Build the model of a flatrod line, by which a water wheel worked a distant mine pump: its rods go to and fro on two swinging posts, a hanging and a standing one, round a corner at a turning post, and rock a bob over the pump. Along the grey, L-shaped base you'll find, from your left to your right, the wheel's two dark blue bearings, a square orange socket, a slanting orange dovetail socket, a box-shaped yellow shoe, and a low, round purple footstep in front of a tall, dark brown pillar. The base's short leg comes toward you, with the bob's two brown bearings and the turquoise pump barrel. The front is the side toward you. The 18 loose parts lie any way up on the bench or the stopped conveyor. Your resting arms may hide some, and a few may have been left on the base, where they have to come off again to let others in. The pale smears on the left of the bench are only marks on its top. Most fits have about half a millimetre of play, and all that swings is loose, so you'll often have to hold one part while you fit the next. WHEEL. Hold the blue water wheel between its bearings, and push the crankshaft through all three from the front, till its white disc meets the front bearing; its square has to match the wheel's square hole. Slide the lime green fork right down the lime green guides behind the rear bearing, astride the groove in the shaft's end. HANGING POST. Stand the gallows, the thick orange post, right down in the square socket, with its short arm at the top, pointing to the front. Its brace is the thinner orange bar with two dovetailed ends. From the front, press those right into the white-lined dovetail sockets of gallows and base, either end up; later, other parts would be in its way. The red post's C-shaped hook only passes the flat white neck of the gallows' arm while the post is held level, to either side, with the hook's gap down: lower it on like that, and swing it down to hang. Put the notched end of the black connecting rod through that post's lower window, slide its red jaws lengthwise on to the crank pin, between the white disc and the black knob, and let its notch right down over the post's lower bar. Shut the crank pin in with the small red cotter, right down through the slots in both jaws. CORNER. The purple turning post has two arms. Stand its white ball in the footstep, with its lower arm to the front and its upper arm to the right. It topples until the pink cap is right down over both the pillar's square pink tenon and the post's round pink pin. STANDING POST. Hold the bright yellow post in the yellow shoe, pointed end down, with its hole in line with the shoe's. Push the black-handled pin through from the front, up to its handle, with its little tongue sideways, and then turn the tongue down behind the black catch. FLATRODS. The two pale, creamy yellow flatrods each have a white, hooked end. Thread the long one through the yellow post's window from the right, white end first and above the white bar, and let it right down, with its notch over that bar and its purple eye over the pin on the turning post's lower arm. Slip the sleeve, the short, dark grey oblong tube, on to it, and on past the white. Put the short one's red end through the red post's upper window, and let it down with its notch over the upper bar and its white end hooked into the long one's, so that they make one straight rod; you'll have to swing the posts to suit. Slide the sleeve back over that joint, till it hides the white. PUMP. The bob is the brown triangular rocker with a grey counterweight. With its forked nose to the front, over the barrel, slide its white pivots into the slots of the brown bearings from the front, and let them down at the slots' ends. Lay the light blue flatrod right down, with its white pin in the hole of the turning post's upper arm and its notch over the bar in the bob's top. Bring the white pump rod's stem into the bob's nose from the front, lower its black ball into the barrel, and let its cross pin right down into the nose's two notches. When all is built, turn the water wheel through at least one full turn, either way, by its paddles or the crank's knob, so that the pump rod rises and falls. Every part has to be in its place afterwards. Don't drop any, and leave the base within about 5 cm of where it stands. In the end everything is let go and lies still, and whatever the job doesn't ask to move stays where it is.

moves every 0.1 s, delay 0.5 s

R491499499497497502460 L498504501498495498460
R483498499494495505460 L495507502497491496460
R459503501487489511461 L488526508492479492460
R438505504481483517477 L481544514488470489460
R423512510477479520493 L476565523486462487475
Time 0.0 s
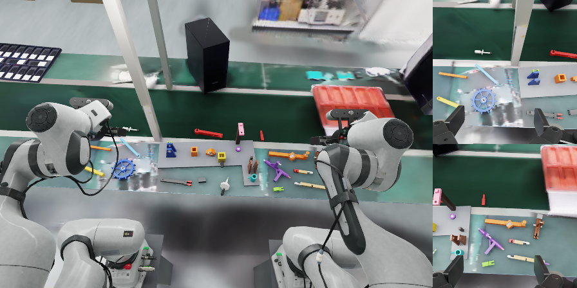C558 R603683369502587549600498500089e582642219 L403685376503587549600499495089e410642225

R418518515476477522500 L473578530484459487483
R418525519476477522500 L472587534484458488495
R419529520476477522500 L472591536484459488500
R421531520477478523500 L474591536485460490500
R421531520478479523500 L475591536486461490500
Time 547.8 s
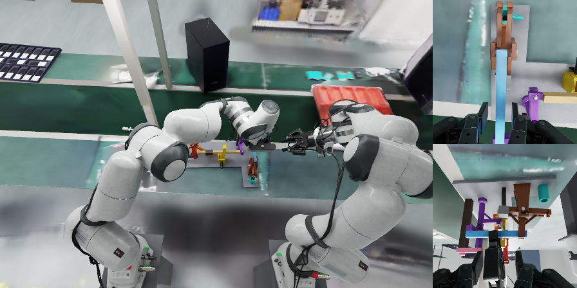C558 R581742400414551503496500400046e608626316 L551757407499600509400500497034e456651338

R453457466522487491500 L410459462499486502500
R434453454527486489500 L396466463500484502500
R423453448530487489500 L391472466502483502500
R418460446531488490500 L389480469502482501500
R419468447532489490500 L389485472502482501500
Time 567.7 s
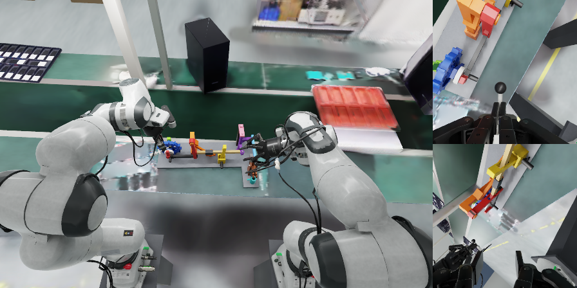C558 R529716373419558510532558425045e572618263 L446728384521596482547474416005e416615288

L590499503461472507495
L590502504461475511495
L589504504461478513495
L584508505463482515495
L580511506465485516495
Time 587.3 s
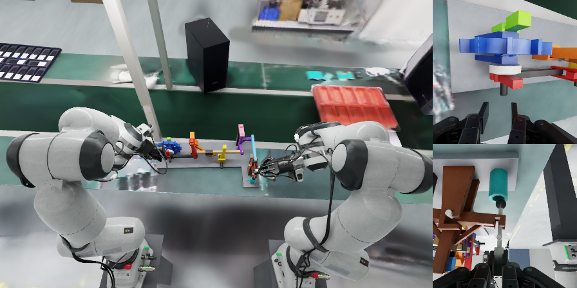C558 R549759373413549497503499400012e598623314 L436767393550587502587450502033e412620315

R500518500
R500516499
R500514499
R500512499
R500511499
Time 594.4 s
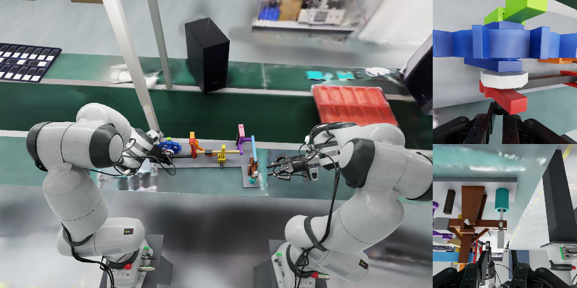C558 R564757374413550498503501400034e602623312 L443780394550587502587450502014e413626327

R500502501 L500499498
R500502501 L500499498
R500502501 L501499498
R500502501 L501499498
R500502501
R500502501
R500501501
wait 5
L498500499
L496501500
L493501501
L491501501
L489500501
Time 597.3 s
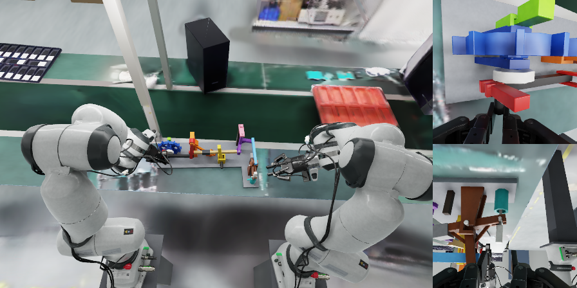C558 R564757373413550498503501400034e602623312 L439777394550587504587450502014e412624324

L500492501
L500494501
L501494501
L503494501
L504494501
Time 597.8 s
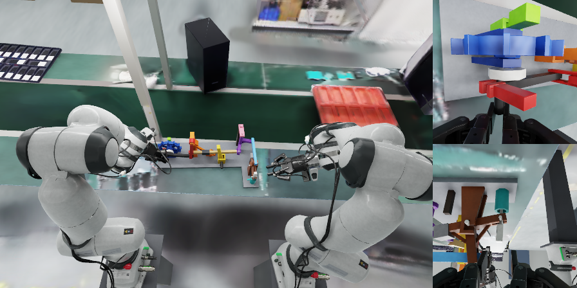C558 R564757374413550498503502400034e602623312 L439773394551586504586449501014e412623321

L506494501
L506495501
L508496501
L509497501
L511499501
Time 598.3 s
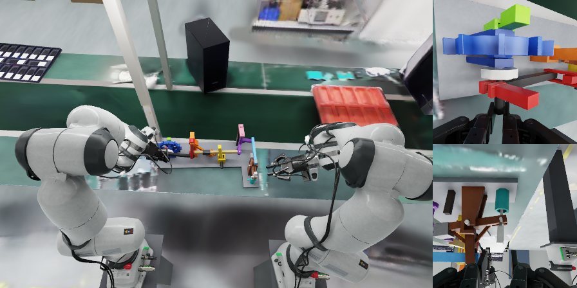C558 R564757374413550498503502400034e602623312 L441772394552586503586448502014e412622320

L511500501
L512502501
L513504501498500501490
L513506501
L513508501
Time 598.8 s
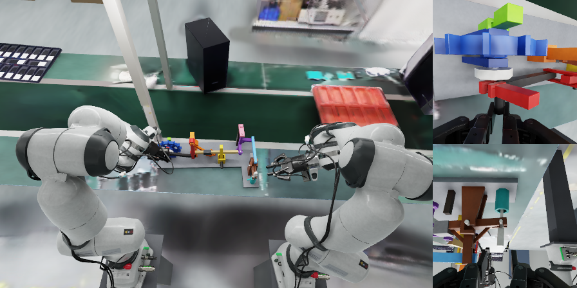C558 R564757374413550498503502400034e602623312 L443771394551586503586449502014e413622320

L513510501
L513513501498500500490
L512515501
L511517501
L508519501
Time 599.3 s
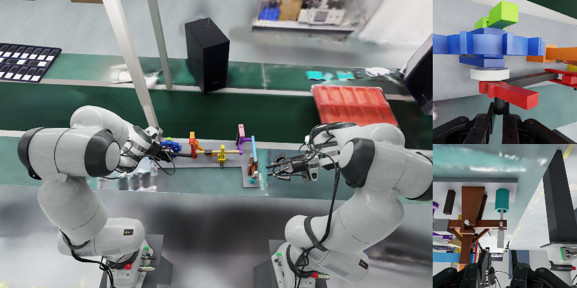C558 R564757374413550498503502400034e602623312 L444772394550587504587450501014e414622320

L506521501
L503522501497500500490
L501524501497500500490
L499525501497500500490
L496526501497500500490
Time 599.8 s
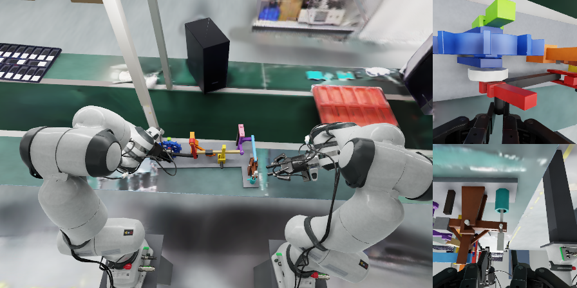C558 R564757374413550498503502400034e602623312 L445773394549587504587451502014e414622320

L493526501497500501490
L490526501497500501490
L487525501497500501490
L484525501497500501490
L482523501497500500490
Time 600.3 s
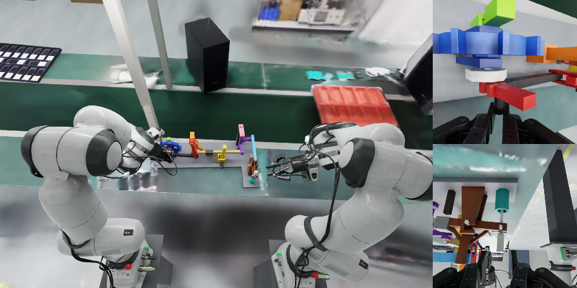C558 R564757374413550498503502400034e602623312 L446773394549587505587451501014e414623321

L479522501496499500490
L477521501496499500490
L474519501497499500490
L474517501497499500490
L473515500497499501490
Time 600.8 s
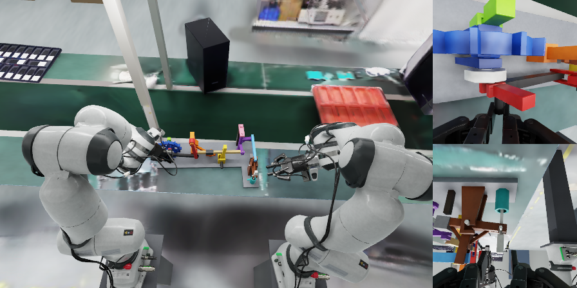C558 R564757374413550498503502400034e602623312 L446774394549587504587451500014e414623321

L473513500497499501490
L472511499497499502490
L473512499498499502490
L473512499498500502490
L473513499498500502490
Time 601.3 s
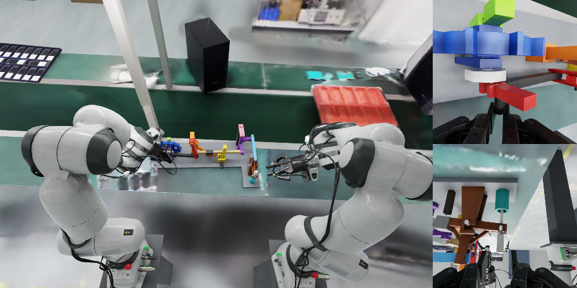C558 R564757374413550498503502400034e602623312 L446774394551586504586449501014e414623322

L473513499498500503490
L474513499498500503490
L474513499498500503490
L474513499498500503490
L474513499498500503490
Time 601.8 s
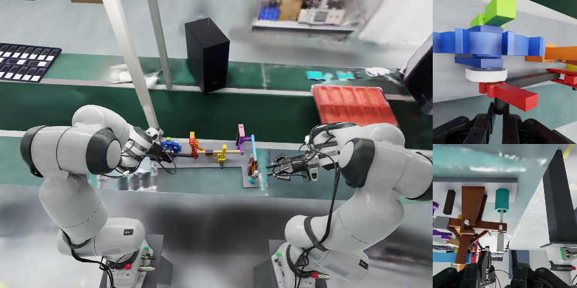C558 R564757374413550498503502400034e602623312 L445773394552585504585448501014e414623321

L474513499498500503490
L474514499498500503490
L474514499498500503490
L474514499498500503490
L474514499498500503490
L500500500500500500490
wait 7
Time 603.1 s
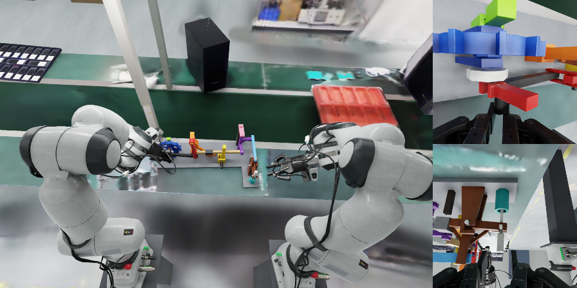C558 R564757374413550498503502400034e602623312 L445773394552585504585448501014e413623321

hold
hold
hold
L500501501
L500501502
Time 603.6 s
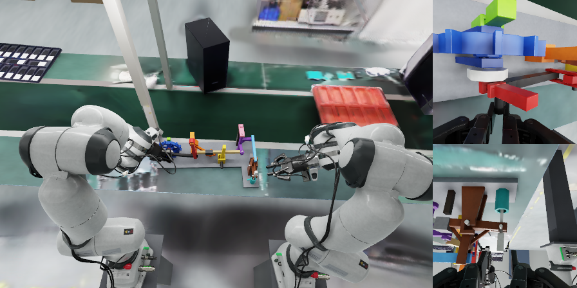C558 R564757374413550498503502400034e602623312 L445773394552585504585448501014e413623321

L501501502
L502502503
L503503503
L505504503499500501490
L506506503
L507507503
L507509503498500501490
L507511503
L506513503497500501490
L506515503497500502490
L505516503497500501490
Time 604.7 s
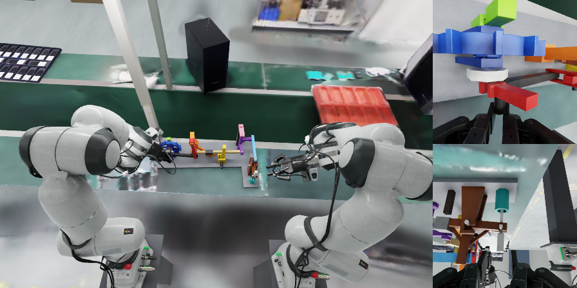C558 R564757374413550498503502400034e602623312 L445773394552585504585448501014e413623321

L504517503497500501490
L502518503497500501490
L500519503497500501490
L498519503497500501490
L496519503
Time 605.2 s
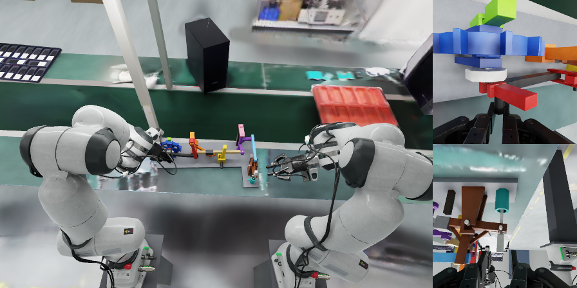C558 R564757374413550498503502400034e602623312 L446773394551586504586449501014e413623321

L496518503
L496517503
L496516503
L495516503
L495514503
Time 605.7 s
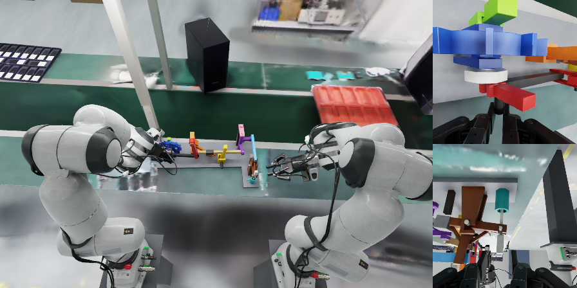C558 R564757374413550498503502400034e602623312 L446774394551586504586449501014e413623322

L496511503
L497506503
L501501503
L504498503
L505497503
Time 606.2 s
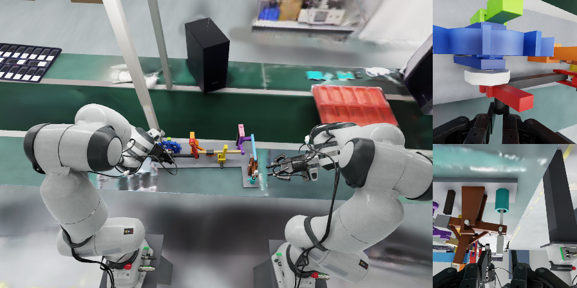C558 R564757374413550498503502400034e602623312 L446777394551586502586449502014e413624324

L504498503
L503498503
L503498503
L503498503
L503498503
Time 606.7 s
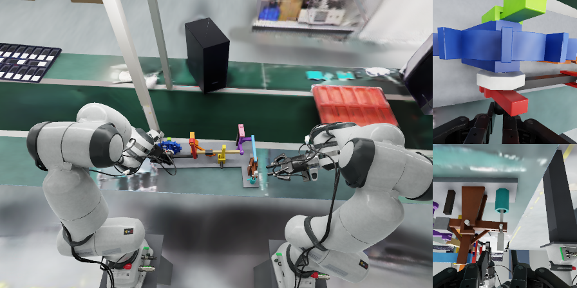C558 R564757374413550498503502400034e602623312 L444779394550586501586450503014e413626327

L503498503
L503498503
L502499503
L500500503
L499501502
L497502502
L496503502
L494504502
L492503502
L491503502
L490502502
L489501502
L488500502
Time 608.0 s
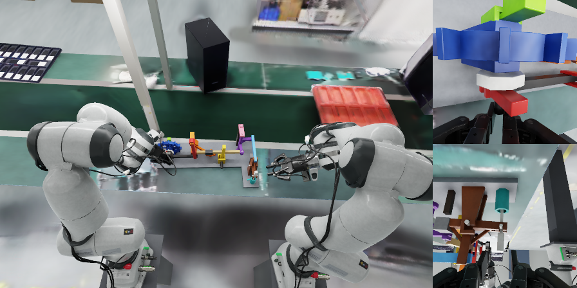C558 R564757374413550498503502400034e602623312 L444780394550586501586450503014e413626327

L488498502
L488496502
L488495502
L489493502
L489491502
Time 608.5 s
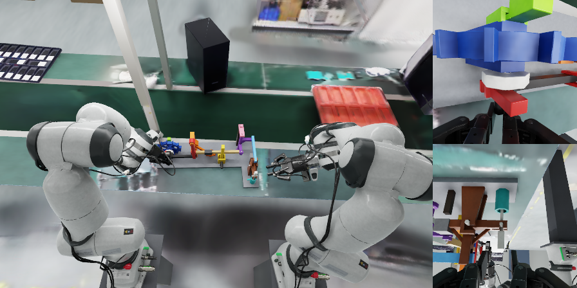C558 R564757374413550498503502400034e602623312 L443780394550587501587450502014e413626327

L489491502
L490491502
L490492502
L490492502
L491492502
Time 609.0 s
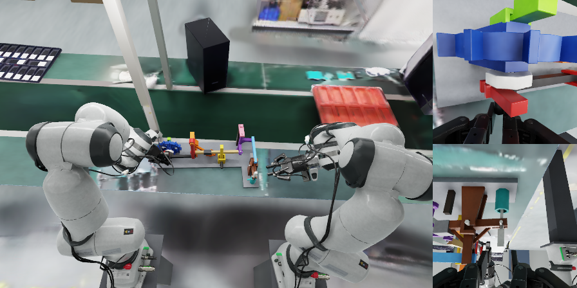C558 R564757374413550498503502400034e602623312 L442780394550587500587450502014e412626327

L493492502
L495494502
L497495502
L498497501
L499498501
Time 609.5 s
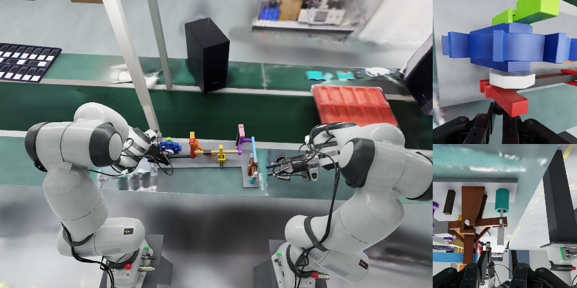C558 R564757374413550498503502400034e602623312 L441779394550586500586450502014e412626327

hold
hold
hold
hold
hold
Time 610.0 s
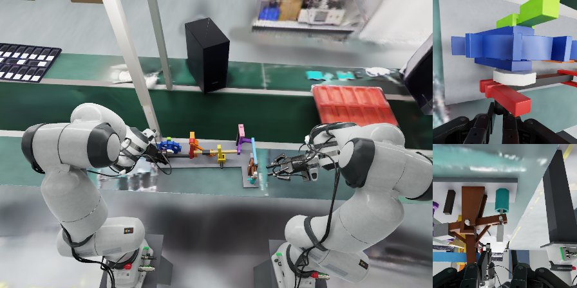C558 R564757374413550498503502400034e602623312 L439778394551586501586449502014e411625326

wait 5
R501492500
R502483500
R492471502497498498500
R481460502494496496500
R459451505489491490500
R442446505485487484500
R429448507483485478500
